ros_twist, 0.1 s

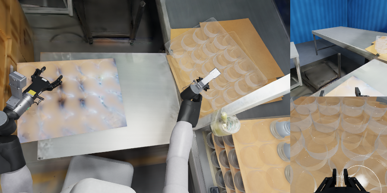R 726 -449 133, 64 -57 -52, -67 -74 0, 15. L 467 324 287, 93 -26 -25, -27 -96 -1, 70. Camera 148 48 1087, 37 -15 -92, 18 -96 23

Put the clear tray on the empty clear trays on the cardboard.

right_twist: {linear: {x: -0.025, y: 0.024, z: 0.070}, angular: {x: -0.02, y: 0.01, z: 0.00}}
right_gripper: {position: 0.028}
left_twist: {linear: {x: 0.000, y: 0.000, z: 0.000}, angular: {x: 0.00, y: 0.00, z: 0.00}}
left_gripper: {position: 0.070}
